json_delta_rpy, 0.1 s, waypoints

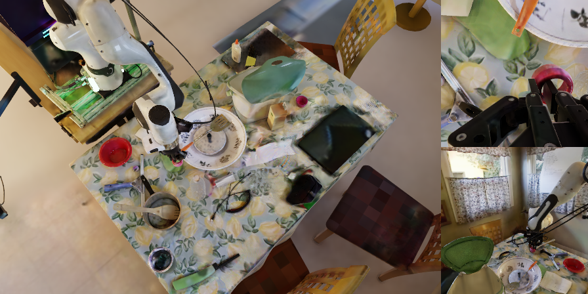R 553 -97 165, -1 0 -100, 94 35 -1, 13. Camera 1058 -374 1369, -29 33 -90, 75 66 0

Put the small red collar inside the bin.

{"arm": {"position": {"x": -3.2, "y": 24.6, "z": 8.2}, "rotation": {"roll": 0.2, "pitch": -0.4, "yaw": -0.2}, "grip": 0.00}}
